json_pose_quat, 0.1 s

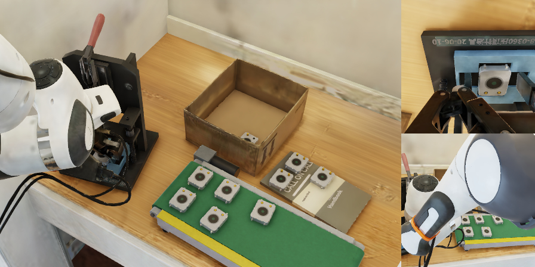R 589 226 51, 29 10 -95, -32 95 0, 59. Camera 149 -369 899, 54 40 -74, 59 -81 0
{"arm": {"position": [0.589, 0.226, 0.051], "rotation": [0.153, -0.159, 0.975, 0.024], "gripper": 0.059}}

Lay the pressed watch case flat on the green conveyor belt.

{"arm": {"position": [0.593, 0.228, 0.042], "rotation": [0.153, -0.159, 0.975, 0.025], "gripper": 0.020}}
